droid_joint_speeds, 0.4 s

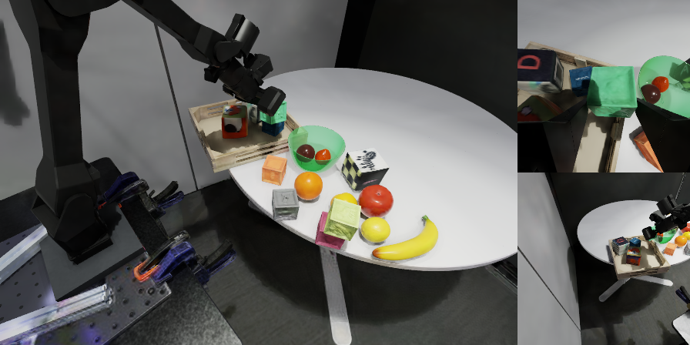R joints 12 113 72 -9 11 6, 495 69 146, 66 -5 -75, 0 -100 7, 52. Camera 73 -383 501, 47 53 -70, 75 -66 0

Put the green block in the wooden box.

[0.17, -0.30, -0.67, 0.62, -0.03, 0.28, 0.45]
